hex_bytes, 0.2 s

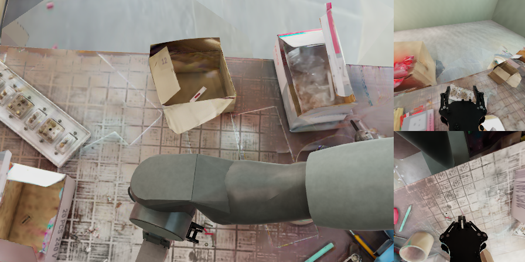R -35 911 134, 0 100 0, -92 0 39, 4. L -326 736 351, 30 56 77, 94 -2 -35, 70. Camera 949, 0 95 31, 100 0 0

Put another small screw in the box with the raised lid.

82F8907D17B9803853FFF800800800800800800000
